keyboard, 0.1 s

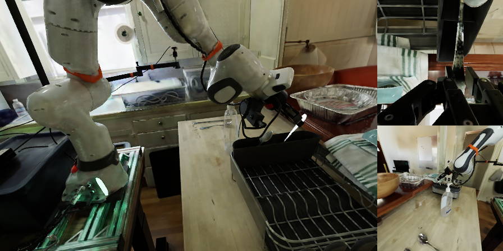R 338 302 567, 69 72 6, -8 -1 100, 20. Camera 514, -5 44 90, 99 10 0

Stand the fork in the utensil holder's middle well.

> a1 f2 x19
